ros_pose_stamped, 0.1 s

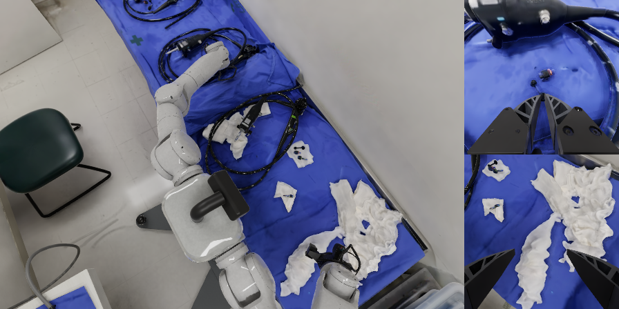R 288 -298 167, 34 22 -91, 53 -85 -1, 89. L 370 709 13, 4 47 -88, 100 -9 0, 15. Camera 0 -128 1301, 16 27 -95, 86 -51 0
right_pose: {position: {x: 0.2877, y: -0.2981, z: 0.1666}, orientation: {x: -0.940, y: -0.270, z: -0.198, w: 0.060}}
right_gripper: {position: 0.0891}
left_pose: {position: {x: 0.3696, y: 0.7089, z: 0.0132}, orientation: {x: -0.715, y: -0.655, z: -0.182, w: 0.164}}
left_gripper: {position: 0.0146}

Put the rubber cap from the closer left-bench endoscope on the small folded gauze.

right_pose: {position: {x: 0.2876, y: -0.2981, z: 0.1666}, orientation: {x: -0.940, y: -0.270, z: -0.198, w: 0.060}}
right_gripper: {position: 0.0898}
left_pose: {position: {x: 0.3691, y: 0.7068, z: 0.0254}, orientation: {x: -0.714, y: -0.656, z: -0.181, w: 0.163}}
left_gripper: {position: 0.0000}
